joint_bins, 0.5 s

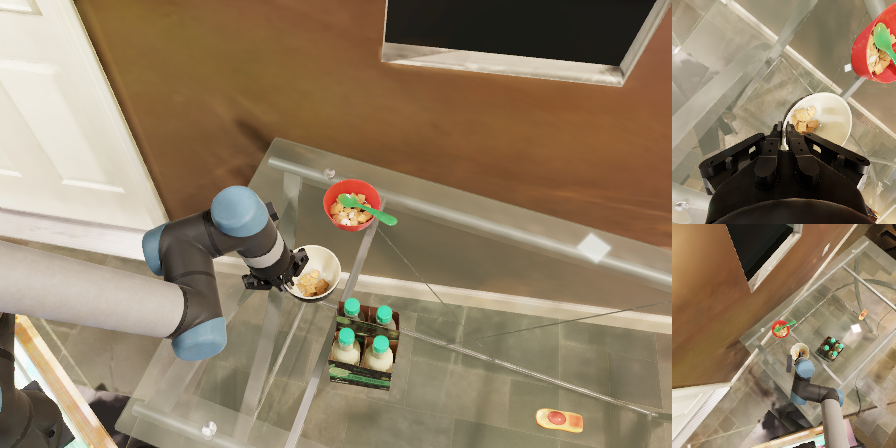R joints -208 -75 125 -151 -88 -97, 512 -109 61, 17 -6 -98, 92 -34 18, 5. Camera 229 -559 1083, 37 40 -84, 73 -68 0

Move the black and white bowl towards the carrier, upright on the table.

128 129 128 127 127 128 84
